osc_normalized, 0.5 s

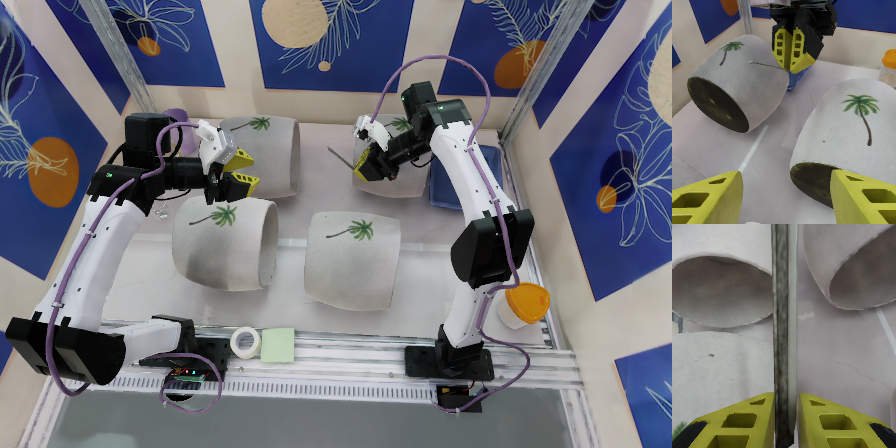R 353 -81 279, 2 75 -66, 96 -19 -19, 10. L 273 132 359, 36 -86 -36, -93 -38 -3, 43. Camera -180 -42 930, 51 1 -86, 3 -100 1

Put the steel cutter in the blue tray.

[0.162, -0.333, -0.051, -0.124, 0.109, -0.336, 1.00, 0.037, 0.069, 0.002, 0.012, -0.003, 0.125, 0.06]
